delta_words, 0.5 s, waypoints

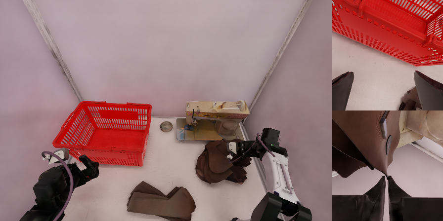R 424 703 440, -9 77 63, -4 -64 77, 2. L -336 616 288, -14 38 91, 92 -28 26, 87. Camera 878, 0 71 71, 100 0 0

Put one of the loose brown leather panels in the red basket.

R left 1 up 11 near 3 tipaway 1 cw 1 close 2 L right 0
